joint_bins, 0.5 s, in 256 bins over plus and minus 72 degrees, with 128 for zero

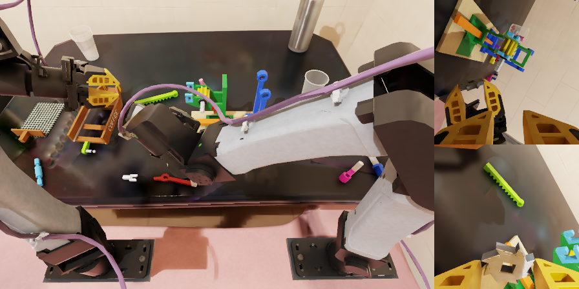R joints 68 100 56 6 40 -22, 263 116 130, 82 31 -48, 57 -49 66, 37. L joints 26 96 73 -83 66 -4, 297 225 211, 29 -87 -39, 47 -22 85, 18. Camera -81 11 547, 57 -1 -82, -1 -100 0

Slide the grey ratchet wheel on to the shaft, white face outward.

135 133 101 206 164 116 0 120 140 138 127 124 105 48
